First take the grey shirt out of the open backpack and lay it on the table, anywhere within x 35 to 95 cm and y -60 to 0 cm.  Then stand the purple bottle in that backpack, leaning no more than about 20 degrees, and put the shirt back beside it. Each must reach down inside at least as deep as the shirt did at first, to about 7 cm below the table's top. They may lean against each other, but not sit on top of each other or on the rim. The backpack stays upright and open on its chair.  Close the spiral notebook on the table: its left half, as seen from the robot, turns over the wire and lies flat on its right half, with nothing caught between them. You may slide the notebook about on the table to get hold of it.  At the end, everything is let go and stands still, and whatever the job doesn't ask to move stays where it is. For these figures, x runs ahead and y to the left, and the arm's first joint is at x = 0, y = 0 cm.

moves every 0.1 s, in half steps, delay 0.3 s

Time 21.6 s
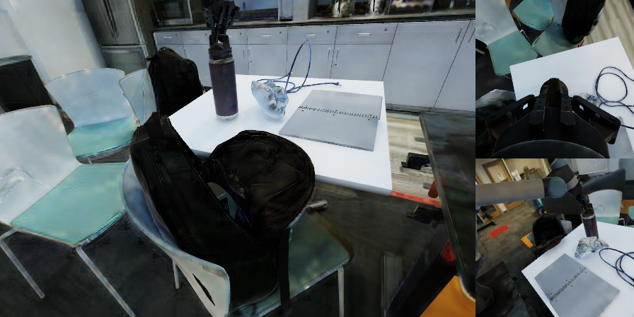C535 R482524455473593525567500574021

R499468502
R499476502
R498478503
R498478503
R499486502
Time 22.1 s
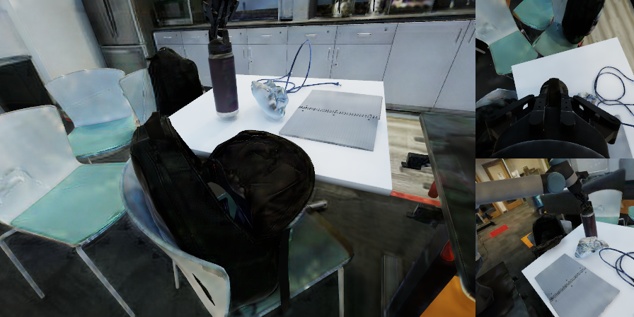C535 R482521454473593524567500574021

R499492502
R499496502
hold
hold
hold
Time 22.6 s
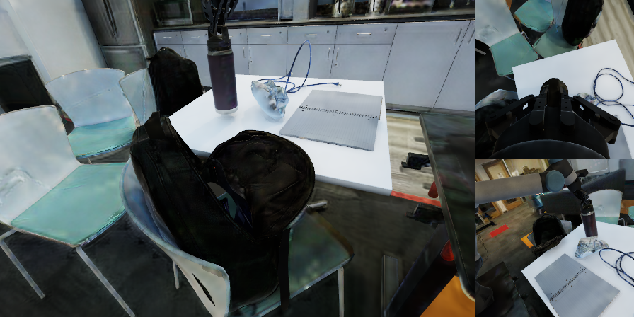C535 R481518455472593525567500574021

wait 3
R500498488498496499490
R497494477498492499490
R495490468500490500490
R495490468500490500490
R496490466500490500490
R494490465500488500490
R494490465500488500490
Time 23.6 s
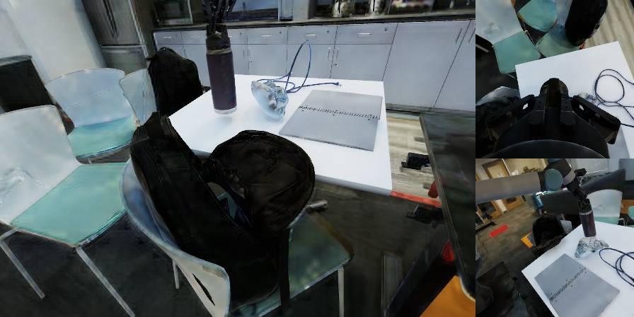C535 R481517450471593524563500578021

R493490467500490500490
R495490468498490499490
R494492465498490499490
R494492465500488500490
R494492465500490500490
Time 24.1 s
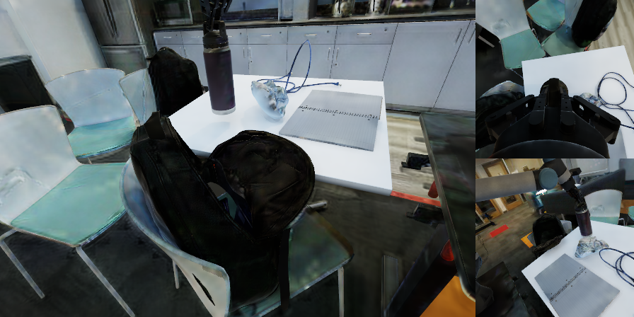C535 R479514444469593521557500582021

R496490466500488500490
R496490466498490499490
R495490463500488500490
R494492465500490500490
R494492465501490498490
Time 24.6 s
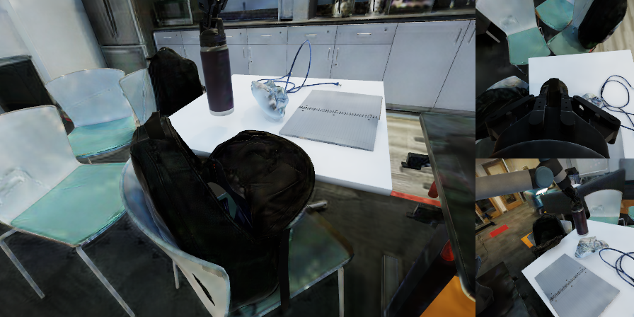C535 R478512437467593519550500587021

R496490466499490497490
R496490466498488499490
R496488466500488500490
R494490465500490500490
R494490465500490500490
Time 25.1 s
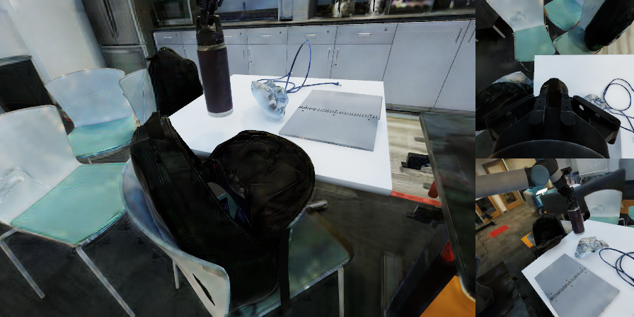C535 R477510429467593516543500590021

R494492465500490500490
R496492466500488500490
R496492466500490500490
R496492466498490499490
R494492465498490499490
